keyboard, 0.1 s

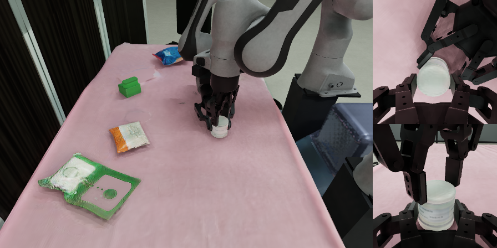R 103 481 578, 12 29 -95, -99 1 -13, 47. L 103 441 569, 0 100 0, 66 0 75, 46. Camera 507, 0 64 77, 100 0 0

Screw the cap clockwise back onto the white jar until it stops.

R> x40 L> x40
